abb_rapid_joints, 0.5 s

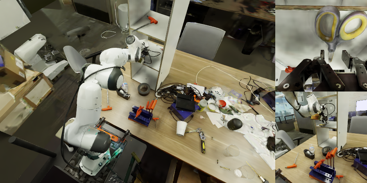R joints 13 38 -7 -89 -10 163 21, 839 104 350, 59 -3 -81, 6 100 1, 38. Camera -58 -324 1236, 48 26 -83, 49 -87 1
MoveAbsJ [13.0,37.5,-6.8,-88.6,-9.6,162.6,20.6], vmax, fine, tool0;
g_MoveTo 37.9;

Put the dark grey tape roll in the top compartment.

MoveAbsJ [22.2,17.4,-14.8,-120.0,-25.3,170.9,22.1], vmax, fine, tool0;
g_MoveTo 59.5;
